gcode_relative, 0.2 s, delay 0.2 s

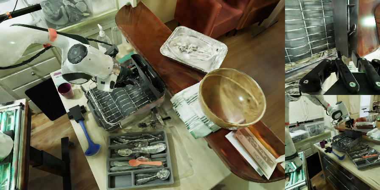R 729 75 257, 55 15 -82, 81 13 57, 28. Camera 636 -406 960, 13 49 -86, 97 -25 1

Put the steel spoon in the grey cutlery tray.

G91 G1 X7.4 Y9.7 Z-2.4 A1.1 B-0.5 C-1.0 S27.0
